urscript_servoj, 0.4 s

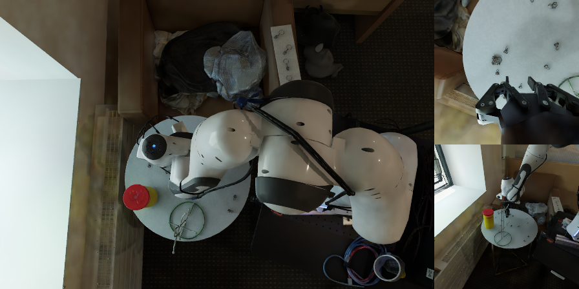R joints 1 40 5 -120 -8 160 -36, 559 61 -29, 1 0 -100, -73 69 0, 56. Camera 370 111 1011, 4 -15 -99, -96 -29 0
servoj([0.0114, 0.6943, 0.0817, -2.1006, -0.1384, 2.7998, -0.6332])
rq_move(92)

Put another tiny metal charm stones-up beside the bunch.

servoj([0.0438, 0.7889, 0.1072, -1.9679, -0.1919, 2.7499, -0.7277])
